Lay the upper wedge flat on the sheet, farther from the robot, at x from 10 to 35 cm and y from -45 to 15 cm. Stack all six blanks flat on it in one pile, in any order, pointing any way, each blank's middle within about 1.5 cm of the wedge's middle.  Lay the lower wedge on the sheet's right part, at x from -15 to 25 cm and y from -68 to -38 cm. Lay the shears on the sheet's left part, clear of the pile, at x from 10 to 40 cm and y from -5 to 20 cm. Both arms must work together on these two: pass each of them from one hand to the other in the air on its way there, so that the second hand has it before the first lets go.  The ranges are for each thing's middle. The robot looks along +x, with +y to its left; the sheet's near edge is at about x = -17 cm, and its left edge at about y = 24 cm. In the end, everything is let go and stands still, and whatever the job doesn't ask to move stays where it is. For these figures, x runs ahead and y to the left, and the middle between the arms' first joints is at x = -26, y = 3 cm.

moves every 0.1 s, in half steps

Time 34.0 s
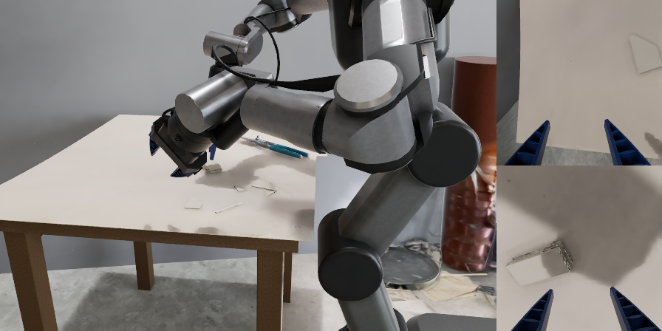C521 R474604542481598495520499402056e523509596 L456583471459562567562573471053e536533385

R505498459495416513500e517502515 L518534523459584543500
R505498461495418513500e517506515 L515534524459584543500
R509500459494418511500 L516534523459586543500
R508498458490418508500 L515532524466586543500
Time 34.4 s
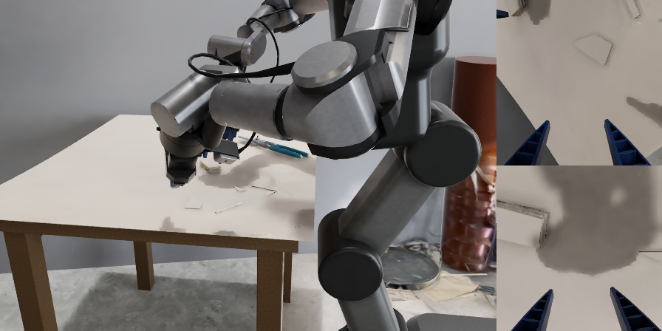C521 R477604532481596478575499434056e525509598 L459590475480572566503568427053e524529387

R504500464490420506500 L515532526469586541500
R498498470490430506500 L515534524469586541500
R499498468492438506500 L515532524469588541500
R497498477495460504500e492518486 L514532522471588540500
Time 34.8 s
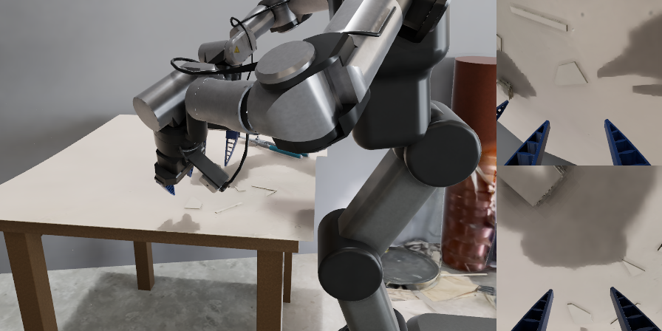C521 R478604527491593465597500476056e523509596 L462596479495582558444546431053e515530394

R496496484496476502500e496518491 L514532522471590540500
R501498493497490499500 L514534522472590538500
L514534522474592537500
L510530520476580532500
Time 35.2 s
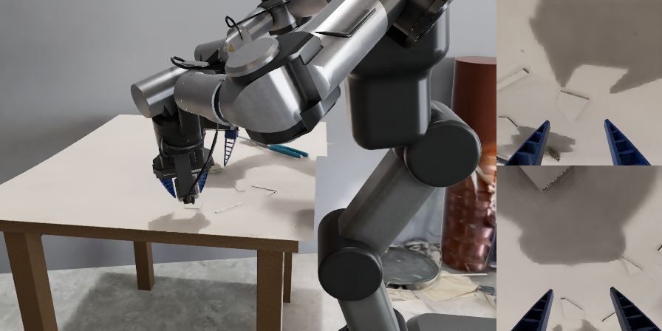C521 R478604525494593463599500486056e523512595 L466604483503592538402510485053e505530404

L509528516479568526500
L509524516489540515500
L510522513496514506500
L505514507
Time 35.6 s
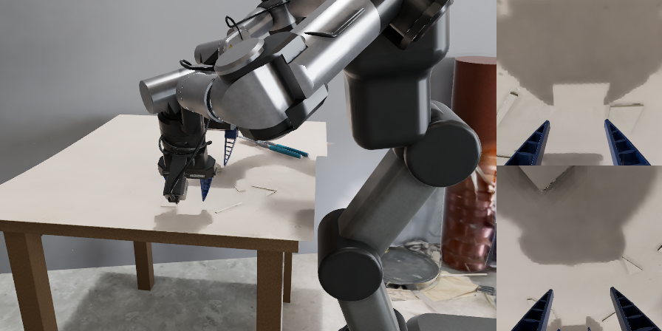C521 R478604525494593463599500486056e523512595 L467608486502595530400499510053e502531410

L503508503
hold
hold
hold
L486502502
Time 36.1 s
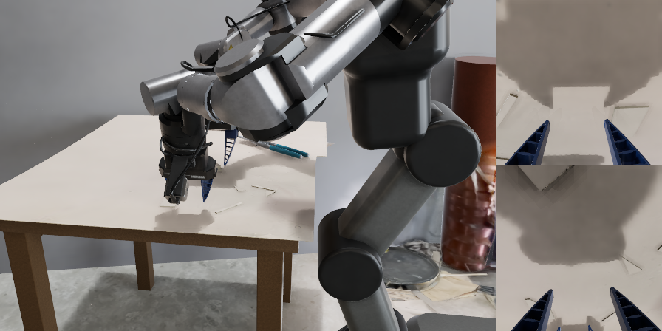C521 R478604525494593463599500486056e523512595 L467609486502595530401499510053e502531410

L470500506499498498500
L446496512502494499500
L429496517502494499500
L443496513501494502500
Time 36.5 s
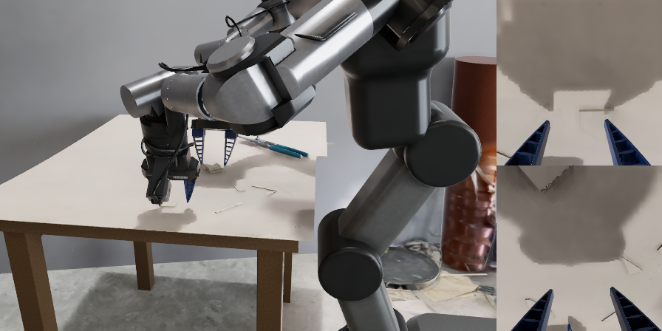C521 R478604525494593463599500485056e523512595 L457610488502595530400500507053e499531417

L462494512
L483498505
L493496503
L499496503e496490500
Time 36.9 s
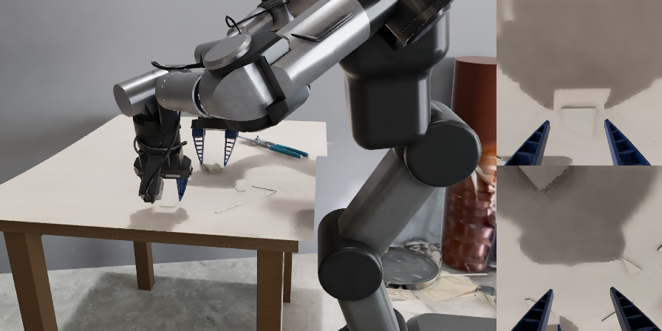C521 R478604525494593463599500485056e523512595 L453609489501595530400499506053e497530420

L499496503
hold
hold
hold
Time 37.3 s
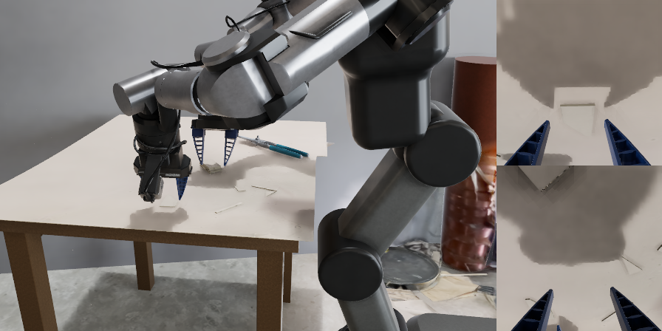C521 R478604525494593463599500485056e523512595 L453609489501595530400499506053e497529419

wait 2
L500506500
L500510500
L502512499
L503510501
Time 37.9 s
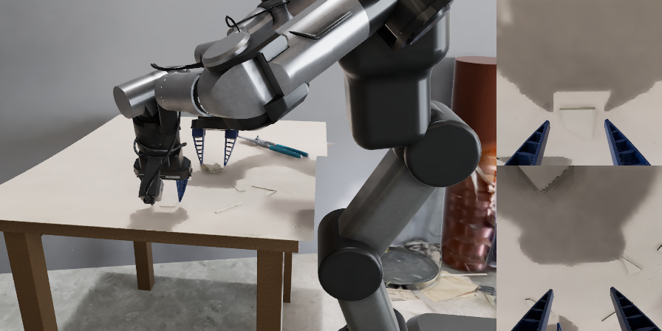C521 R478604525494593463599500485056e523512595 L453610489501595531400499506053e497530420

L503512501
L502514499
L502516499
L500510500
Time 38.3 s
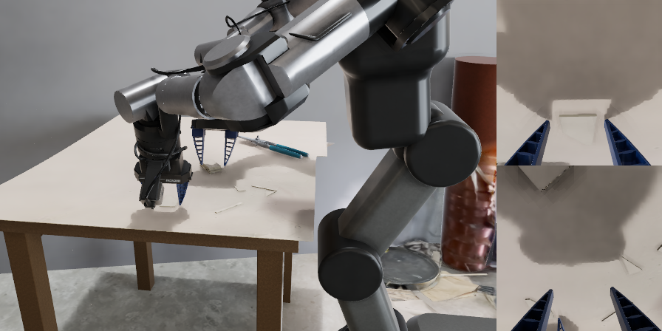C521 R478604525494593463599500485056e523512595 L453612489501595531400499506053e497531420

L503508501
L502508499
L502508499
L500508500
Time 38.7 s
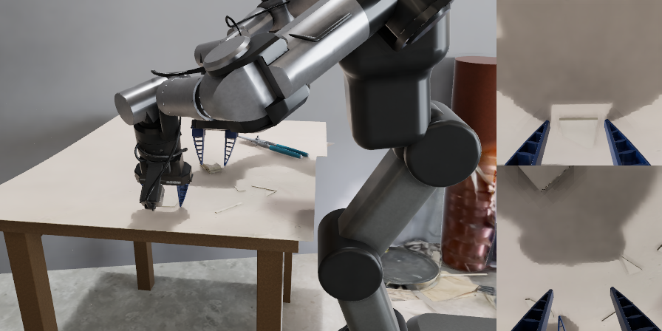C521 R478604525494593463599500485056e523512595 L453613489501595531400499506053e498531421

L500508500
L502508499e494494502
L502510499e494492502
L500500500
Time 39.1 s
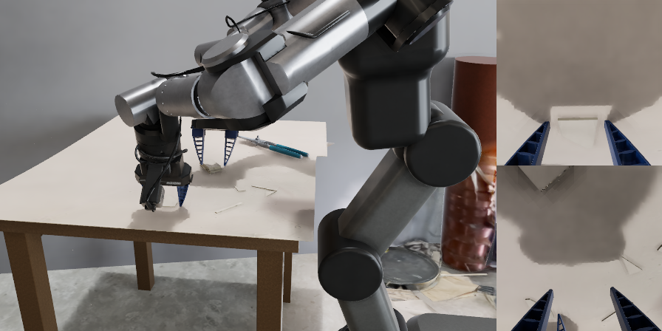C521 R478604525494593463599500485056e523512595 L453614490501595531400499506053e497530421

L500500500500500500500
hold
hold
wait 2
L500502500500500500476
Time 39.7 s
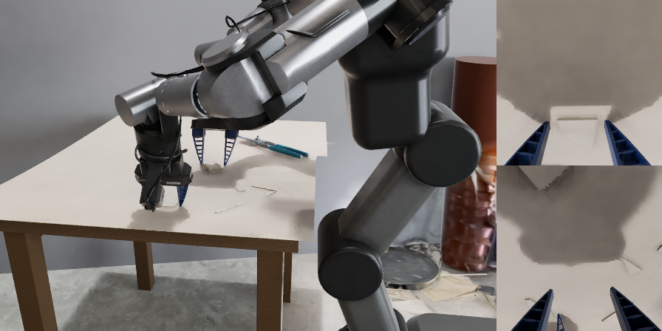C521 R478604525494593463599500485056e523512595 L453614490501595531400499506048e497530421

L500504500500500500476
L500504500500500500486
L499502498500500500494
L502484499500500500494
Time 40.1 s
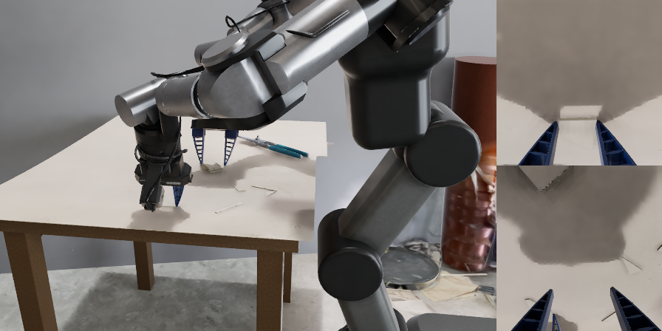C521 R478604525494593463599500485056e523512595 L453614490501595531400499506035e497530421

L503468501500500500494
L521446528502504499504
L538434555506506498500
L555456579508510499500
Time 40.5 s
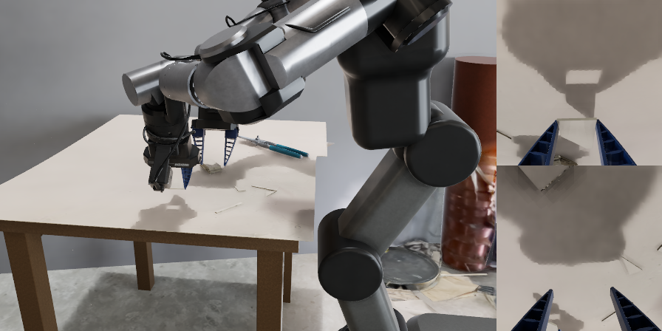C521 R478604525494593463599500485056e523512595 L459604497503594533400500509035e496528420

L562486587506510500500
L565500583504510500500
L557498574504508500500
L538498549504504500500
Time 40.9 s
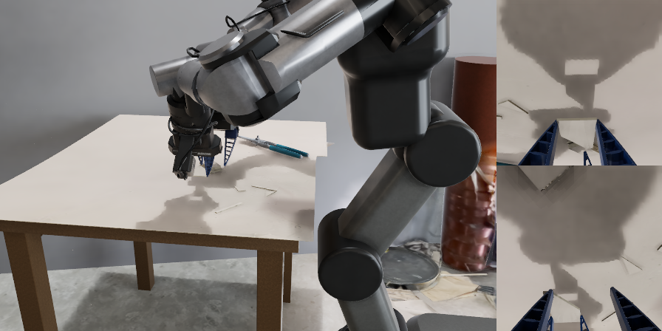C521 R478604525494593463599500485056e523512595 L471603512505593536401500513035e495530426

L525498533
L511500515
L506500508
hold
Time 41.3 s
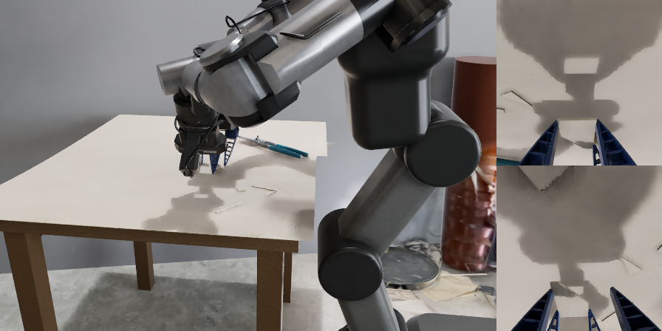C521 R478604525494593463599500485056e523512595 L473603515505593537401500514035e496531427

hold
R494502490
R488504477
R483504464500498500500
R480504463500496500500
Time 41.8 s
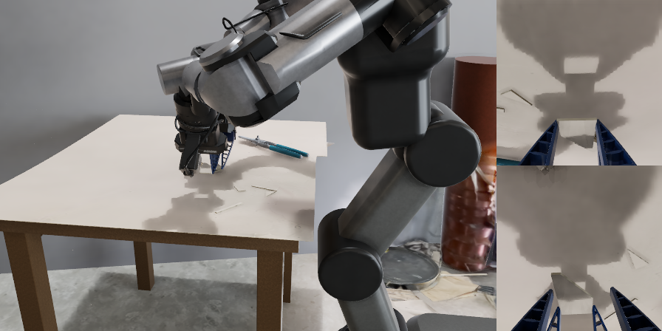C521 R476605520495593463599500486056e520513592 L473603515505593537401500514035e496531427

R484504472
R489502483
R495500493
hold
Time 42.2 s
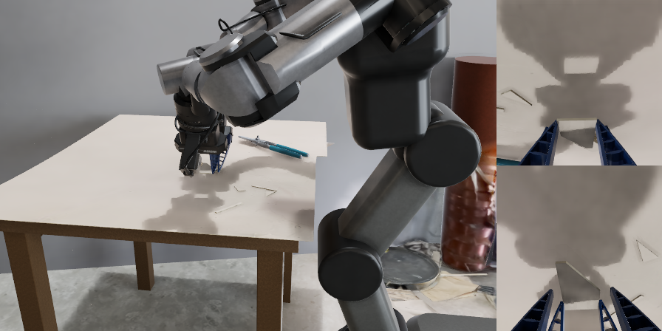C521 R474605517495593463599499486056e518514589 L473603515505593537401500514035e496531427

hold
hold
R497500499501498502474
R499500498501498502474
R499500498500500500485
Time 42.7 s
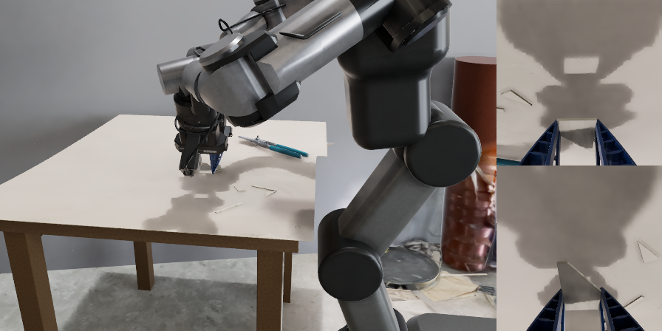C521 R474605517495593463599500487035e518514589 L473603515505593537401500514035e496531427

R499498498498500501495
R499498498498500501495
R499498498500500500495
R501500497500500500505
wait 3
R499500498 L500500500500502500535
R499498498 L500498500500502500535
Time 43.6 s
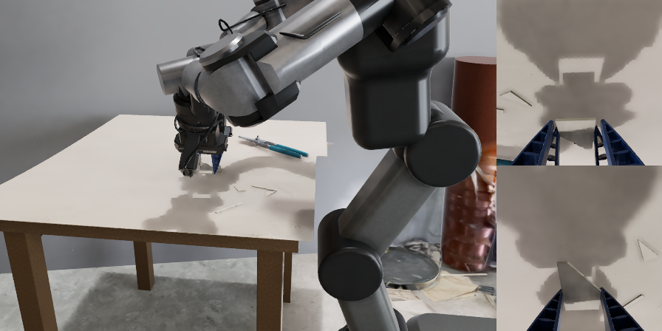C521 R474605517495593463599500487035e518514589 L473603515505593537401500515055e495531427

R509500520 L500492496502500499524
R515500537 L501486491502500499505
R534504581500514500500 L505468487
R551504611500528500500 L514454486502498499500
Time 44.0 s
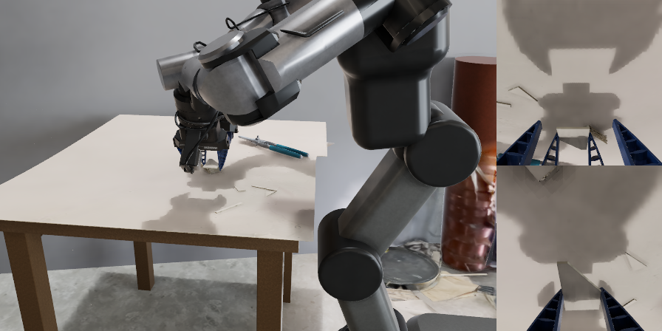C521 R478604526492592462598501481035e525511597 L474599513506592538401500514069e495529425

R558508632504540498500 L526456495504496500500
R558506628503544497500 L539464505
R547506632501546497500e604472561 L542472508
R534506638501546497500e598472548 L535476507503500501500
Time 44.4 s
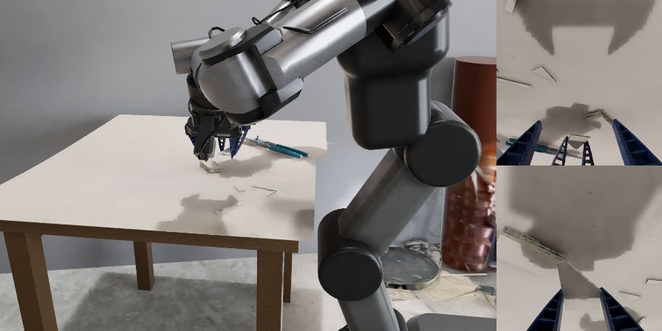C521 R486604548482592466590501456035e542505610 L481593514505592539401501512069e495528422

R515506639501548497500 L521484504
R502504640502548499500 L513490501e493484494
R483504641502550499500 L506494500e491482495
R475504641504550498500
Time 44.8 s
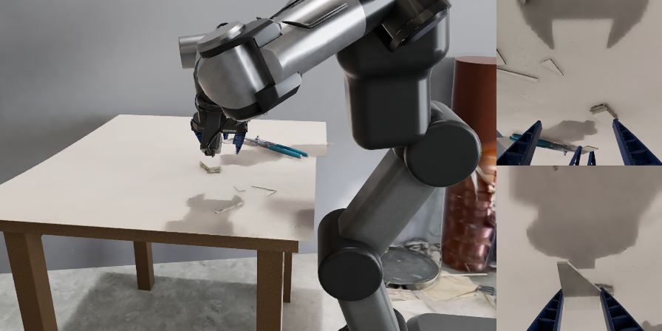C521 R485605577472592474566499425035e554499615 L484590515505591541401500511069e495526421

R465502638504548498500
R464502637502548499500
R463508635500546500500e506524500
R464516632500546500500e498538496
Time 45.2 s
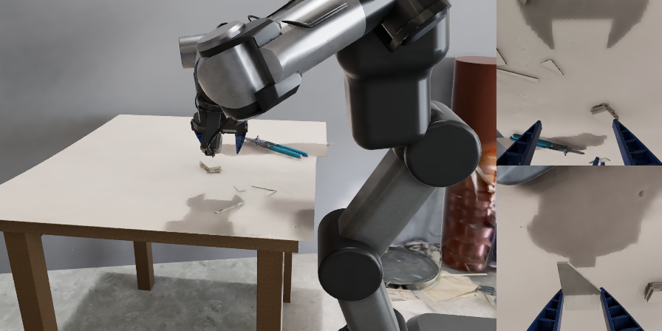C521 R477605604464592485538499407035e555501615 L484590515505591540401500511069e495526420

R477546596499530498500
R488570564501512497500
R497566529
R503550516 Le495488498
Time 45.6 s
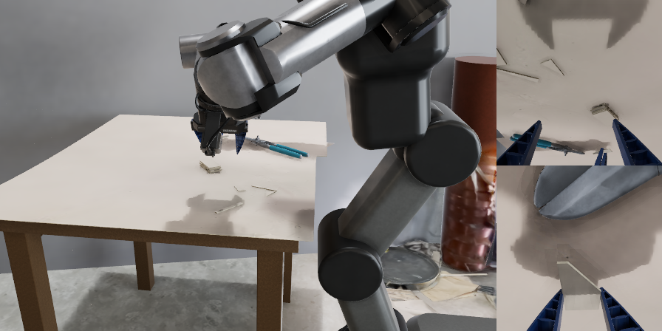C521 R473616615464592488529499404035e552511612 L484590515505591541401500512069e495526420

R503530507 Le495488498
R505518507
R502508506
R504504505
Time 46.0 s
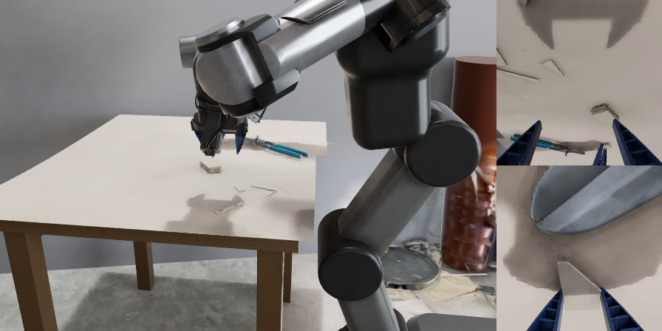C521 R473619615464593488529499404035e550514611 L484590515505591540401500512069e494524420

R504502505
R504502505
R504502505
R504502505
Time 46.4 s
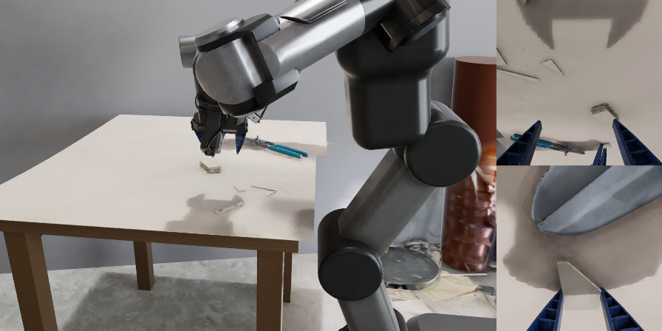C521 R473619615464593488529499404035e551514611 L484590515505591540401500512069e494524420

R503502503
R503502503
hold
hold
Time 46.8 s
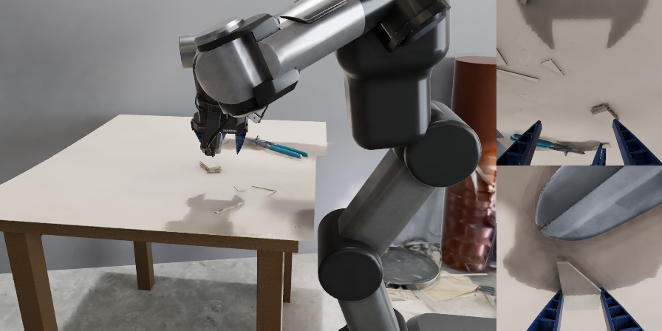C521 R474619616464593489529499404035e551514611 L484590515505591540401500512069e494524420

hold
hold
R500500500500500500538
R500498500500500500538
R502480499500504500526
